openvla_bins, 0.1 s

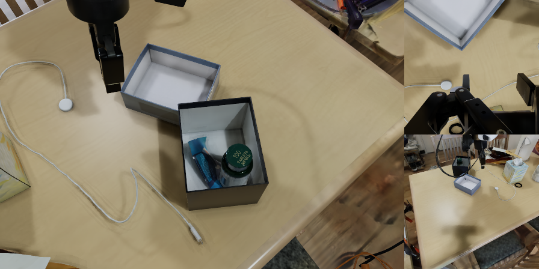R -142 -96 509, -13 55 82, 33 81 -49, 60. Camera 567, 1 -46 -89

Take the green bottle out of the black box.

138 134 125 129 131 129 176
